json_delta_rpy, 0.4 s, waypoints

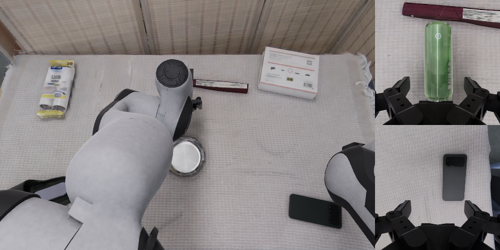R 368 -379 184, 0 0 -100, -98 21 0, 85. L 630 38 79, 25 0 -97, -2 -100 0, 85. Camera 226 -1 861, 40 1 -92, 0 -100 -1

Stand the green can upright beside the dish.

{"right": {"position": {"x": -0.1, "y": 0.1, "z": -0.4}, "rotation": {"roll": 0.0, "pitch": -0.1, "yaw": 0.1}}, "left": {"position": {"x": 10.2, "y": -4.1, "z": -54.3}, "rotation": {"roll": -0.1, "pitch": -0.4, "yaw": 1.1}}}
